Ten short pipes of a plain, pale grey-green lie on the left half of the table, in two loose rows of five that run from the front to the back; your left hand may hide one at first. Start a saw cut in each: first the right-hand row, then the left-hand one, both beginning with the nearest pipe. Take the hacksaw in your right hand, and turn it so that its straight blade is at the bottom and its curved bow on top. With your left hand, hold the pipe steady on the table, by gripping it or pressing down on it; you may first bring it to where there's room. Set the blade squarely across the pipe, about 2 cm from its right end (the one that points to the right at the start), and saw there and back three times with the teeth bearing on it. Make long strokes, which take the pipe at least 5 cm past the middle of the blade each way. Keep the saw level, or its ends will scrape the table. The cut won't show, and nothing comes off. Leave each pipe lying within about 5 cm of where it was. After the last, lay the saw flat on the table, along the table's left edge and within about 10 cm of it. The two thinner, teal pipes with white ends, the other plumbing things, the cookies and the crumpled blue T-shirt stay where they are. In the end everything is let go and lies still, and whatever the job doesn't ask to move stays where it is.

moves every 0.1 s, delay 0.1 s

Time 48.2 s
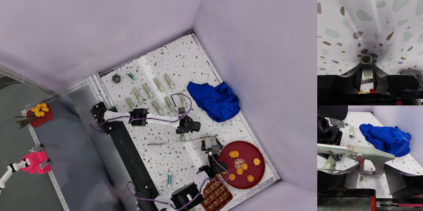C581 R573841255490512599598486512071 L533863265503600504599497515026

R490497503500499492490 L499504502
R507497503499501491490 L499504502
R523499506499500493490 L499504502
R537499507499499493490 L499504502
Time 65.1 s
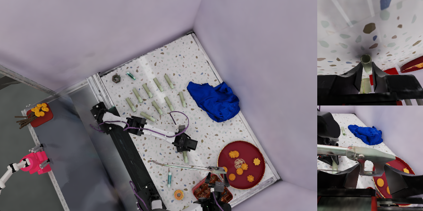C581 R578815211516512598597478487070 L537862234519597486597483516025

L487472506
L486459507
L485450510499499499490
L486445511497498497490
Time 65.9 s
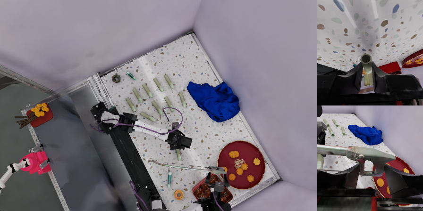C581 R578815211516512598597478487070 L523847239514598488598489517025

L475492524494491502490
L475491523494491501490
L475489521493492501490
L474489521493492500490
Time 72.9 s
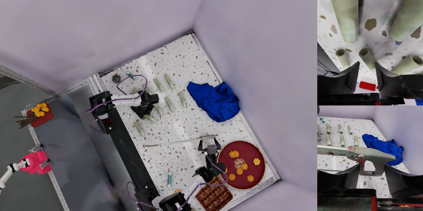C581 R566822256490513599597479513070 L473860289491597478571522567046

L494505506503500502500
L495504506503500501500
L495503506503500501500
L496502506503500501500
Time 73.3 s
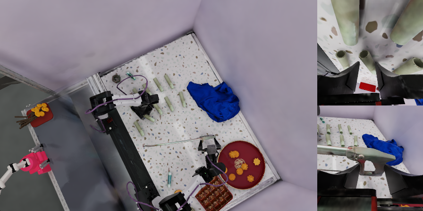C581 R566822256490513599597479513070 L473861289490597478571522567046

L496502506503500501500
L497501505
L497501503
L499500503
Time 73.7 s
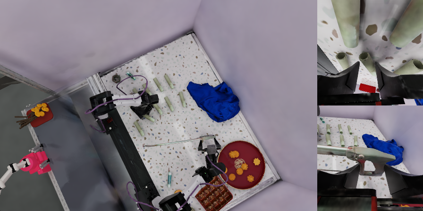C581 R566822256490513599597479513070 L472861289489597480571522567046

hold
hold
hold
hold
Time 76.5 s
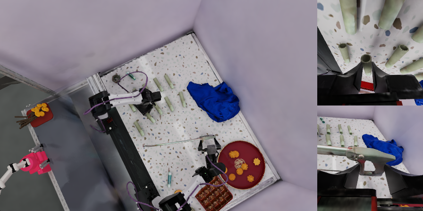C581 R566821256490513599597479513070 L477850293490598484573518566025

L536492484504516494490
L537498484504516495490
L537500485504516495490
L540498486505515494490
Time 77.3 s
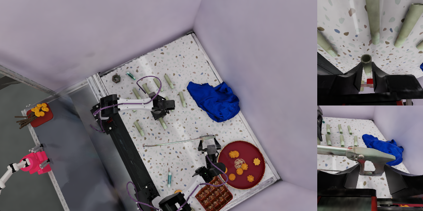C581 R566821256490513599597479513070 L499845285500600495590502544025

L543498486505516492490
L542498485505516493490
L543498485505516492490
L543498485505516493490
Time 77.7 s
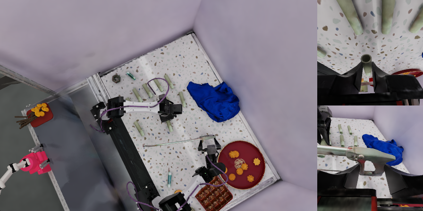C581 R566821256490513599597479513070 L511843282507600499595494531025

L539501483505516494490
L538502483505515494490
L533510480503513498490
L529515478502512501490
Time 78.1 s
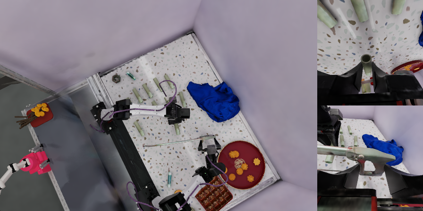C581 R566821256490513599597479513070 L524843278514599502597486518025

L522524478501508505490
L513531478500505508490
R500505501 L506532480499503509490
R501509501501500500490 L505531483499502508490
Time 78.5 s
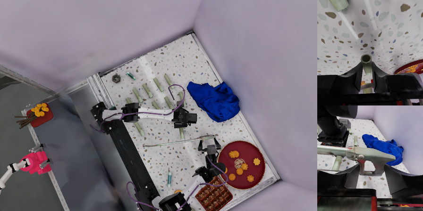C581 R566821256490513599597479513070 L531849272511599502599489511025

R501517501501500501490 L504527486499501506490
R501525501 L504523488498501504490
R499528500499500504490 L502516489498500503490
R498538499497500506490 L503513489
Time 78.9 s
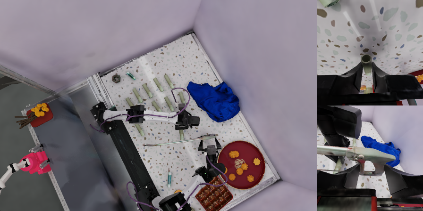C581 R567820257491510599596475512070 L532857270505600502599495510025

R497541498496500508490 L504512489498500502490
R497539498497500507490 L503512489
R496537498497500507490 L503512489
R496535498497500507490 L501512490498500502490
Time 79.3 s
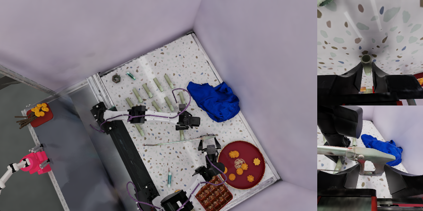C581 R567824257490511599596477512070 L532860270503600502599496509025

R496533498497500507490 L502511490
R496531498497500506490 L501511490
R496532497497500507490 L501510490
R495533497496500507490 L500510491
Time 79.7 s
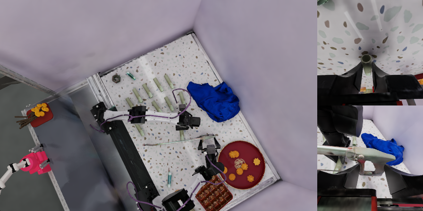C581 R567826257490511599597478512070 L533860270503600502600497509025

R495532497496500507490 L500510491
R495530497496500507490 L501510491
R495529497496500506490 L501509491
R495528497496500506490 L501508494
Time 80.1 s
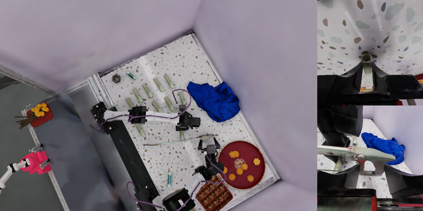C581 R567828257490511599597478512070 L533861268503600501600497509025

R495528497496500506490 L500505497
R495528497496500506490 L499503500
R496526497497500506490 L499503501
R497517498498500504490 L499504501
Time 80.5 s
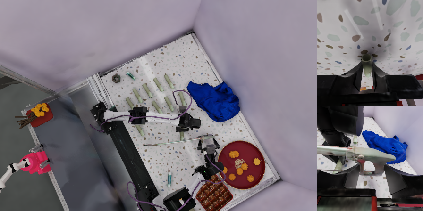C581 R567832257490513599598482512070 L533862267503600500600497509025

R499505499 L499504501
R501495500 L499503501
R501493501 L499503501
R501494500 L499503501
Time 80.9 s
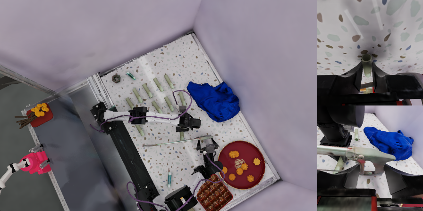C581 R566836256490514598598485512070 L533862267503600500600497509025

R501495500 L499503501
R500496500 L499503501
R500496500 L499503501
R500496500 L499503501
R500496500 L499503501
R498498501 L499503501
R496501503501500498490 L499503501
R496502503501500497490 L498503501
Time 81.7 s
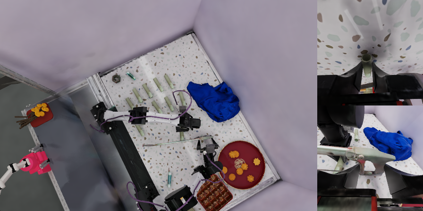C581 R566836256490514599598485512070 L533862267503600500600497509025

R496505502501500496490 L499503501
R497507501500500497490 L499503501
R499509500500501497490 L499503501
R501509500500501497490 L499503501
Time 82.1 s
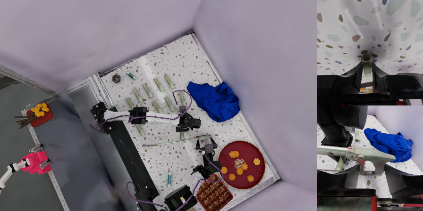C581 R565836257489512599598483513070 L533862267503600500600497509025

R501510500499501496490 L499503501
R501512501499501497490 L499503501
R501513500499501497490 L499503501
R500514500499501497490 L499503501
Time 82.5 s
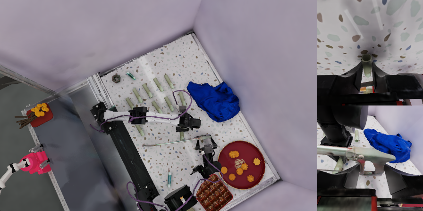C581 R565835257489512599597480513070 L533862267503600500600497509025

R500516500499501497490 L499503501
R501517500498501497490 L499503501
R501517501498501498490 L499503501
R501518501498501498490 L499503501
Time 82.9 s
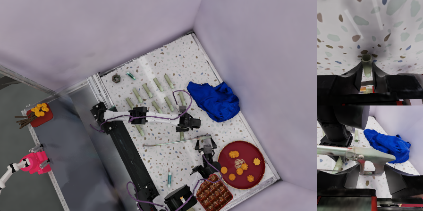C581 R565835257489511599597478513070 L533862267503600500600497509025

R501519501 L499503501
R501520500498501498490 L499503501
R501520500498502498490 L499503501
R501520500498502498490 L499503501
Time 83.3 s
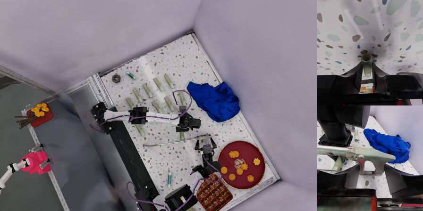C581 R565836257489511599596477513070 L533862267503600500600497509025

R501519500498502498490 L499503501
R502519500498502498490 L499503501
R502519500498502498490 L499503501
R502518500498502498490 L499503501
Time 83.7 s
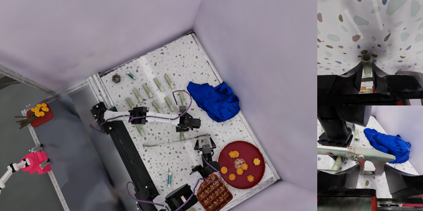C581 R564837257489511599596475514070 L533862267503600500600497509025

R502518500498502499490 L499503501
R502517500498502499490 L499503501
R502516500498502499490 L499503501
R502517500498502499490 L499503501
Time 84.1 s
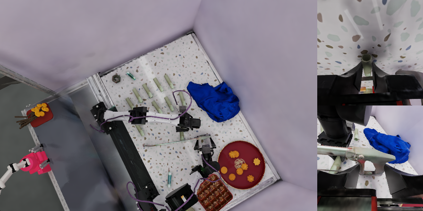C581 R564837257489511599596474513070 L533862267503600500600497509025

R500500500500500500490 L499503501
L499503501
L499503501
L499503501
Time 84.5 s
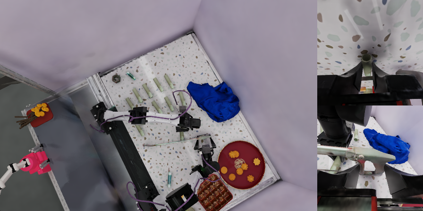C581 R565837257489510599596474513070 L533862267503600500600497509025

R500505500497501503490 L499503501
R501510500494502507490 L499503501
R501509500495502506490 L499503501
R501509500495502504490 L499503501
R501509499496502502490 L499503501
R501511499496501502490 L499503501
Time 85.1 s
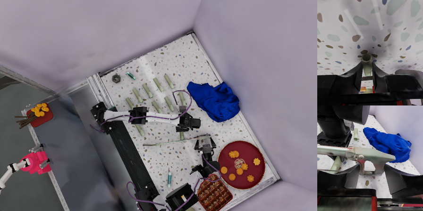C581 R565838257490511599596476513070 L533862267503600500600497509025

R510509500496502500490 L499503501
R519507500497503498490 L499503501
R533507502497503498490 L499503501
R546506503497502497490 L499503501
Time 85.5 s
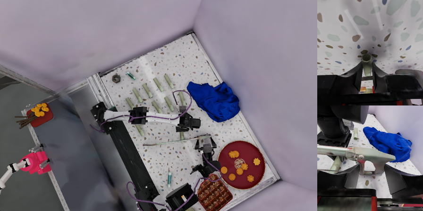C581 R566838258490512599597477513070 L533862267503600500600497509025

R549506502497502497490 L499503501
R553506499498503497490 L499503501
R553505497498503496490 L499503501
R550504499499502495490 L499503501
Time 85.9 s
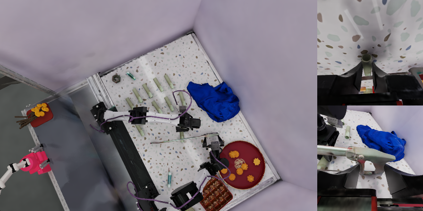C581 R578839261491513599597478512070 L533862267503600500600497509025

R551501500499501494490 L499503501
R553498500500501492490 L499503501
R550497499500501492490 L499503501
R541496499501500492490 L499503501
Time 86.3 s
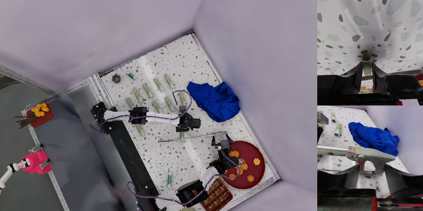C581 R591840263491514599597478512070 L533862267503600500600497509025

R532495499501499494490 L499503501
R508496502501497497490 L499503501
R489497504502495499490 L499503501
R472496499502496498490 L499503501
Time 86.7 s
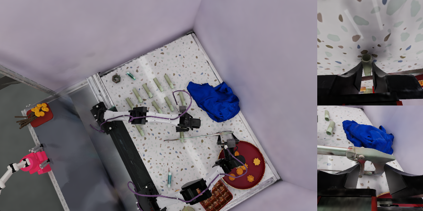C581 R598841263492514599597479511070 L533862267503600500600497509025

R460496495501498498490 L499503501
R457496495500498497490 L499503501
R455496497500498498490 L499503501
R457497497 L499503501
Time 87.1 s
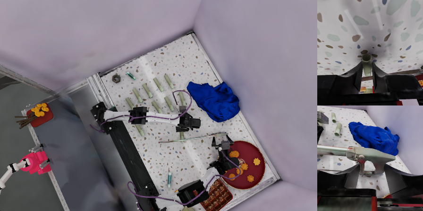C581 R588841261490513599597480512070 L533862267503600500600497509025

R460497494500500498490 L499503501
R459497493 L499503501
R458498494499501497490 L499503501
R459499495499501497490 L499503501
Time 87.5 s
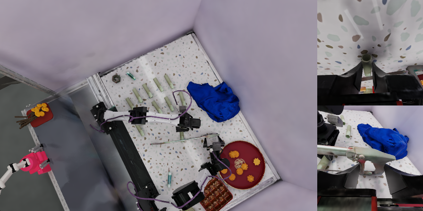C581 R575841259489513599598483513070 L533862267503600500600497509025

R467498496499501495490 L499503501
R477499497499501494490 L499503501
R499499497499502493490 L499503501
R516500496499504492490 L499503501
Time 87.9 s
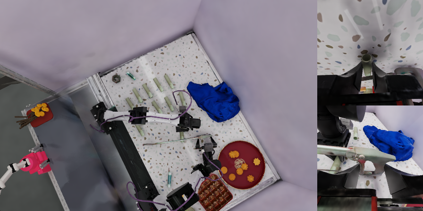C581 R566840258490513599597481512070 L533862267503600500600497509025

R532501499499503493490 L499503501
R546501501499502493490 L499503501
R550502502499502494490 L499503501
R553504499499503496490 L499503501
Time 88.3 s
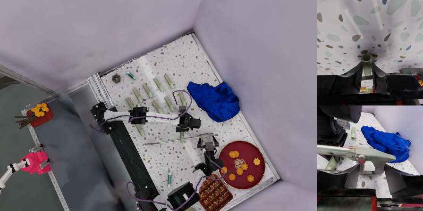C581 R571839260490513599596477513070 L533862267503600500600497509025

R551504498498502496490 L499503501
R549503500499501496490 L499503501
R552500500499501494490 L499503501
R553498499500501493490 L499503501
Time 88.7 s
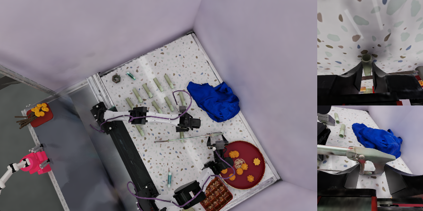C581 R585840262492514599597477511070 L533862267503600500600497509025

R549496498500501492490 L499503501
R540495499501500493490 L499503501
R531494500501499494490 L499503501
R508496503501496497490 L499503501
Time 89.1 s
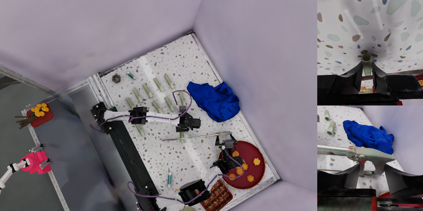C581 R597841263493514599597478510070 L533862267503600500600497509025

R489497504501494499490 L499503501
R471496500501496498490 L499503501
R459495495502497498490 L499503501
R457495495501498498490 L499503501
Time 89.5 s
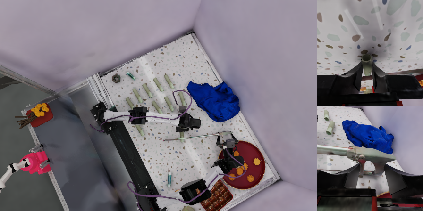C581 R596841262493514599597478510070 L533862267503600500600497509025

R455496497 L499503501
R458496497500499498490 L499503501
R460496494 L499503501
R459497494 L499503501
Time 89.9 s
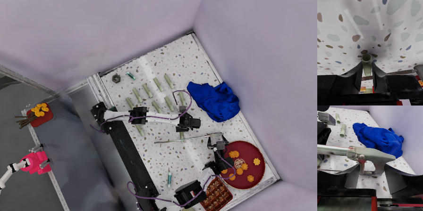C581 R582841260490513599597480512070 L533862267503600500600497509025

R458498494499501498490 L499503501
R459498494 L499503501
R467498496499501496490 L499503501
R477499497500501494490 L499503501
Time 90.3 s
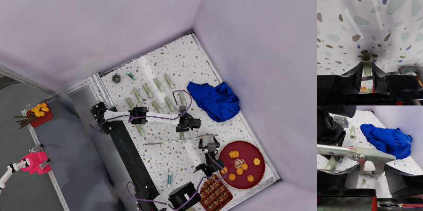C581 R569841258491514599598482512070 L533862267503600500600497509025

R499498497500502492490 L499503501
R516498496499504491490 L499503501
R532501499499503493490 L499503501
R546501501499502493490 L499503501
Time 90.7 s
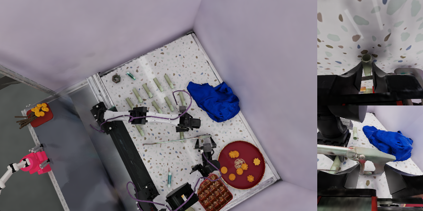C581 R566839258491513599597479511070 L533862267503600500600497509025

R550502502499502494490 L499503501
R553503499498503496490 L499503501
R551504498498502496490 L499503501
R549502500499501495490 L499503501
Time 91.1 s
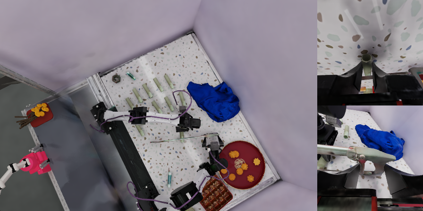C581 R578839260493513599597476510070 L533862267503600500600497509025

R551500501499501494490 L499503501
R552498499500501493490 L499503501
R549496499500501492490 L499503501
R541495499501500493490 L499503501
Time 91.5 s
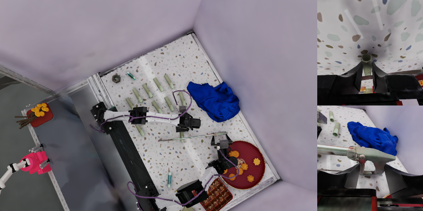C581 R591840262493514599597476510070 L533862267503600500600497509025

R533494500501499494490 L498503501
R509496502501496497490 L499503501
R489497504501495499490 L499503501
R471495499501496498490 L498503501
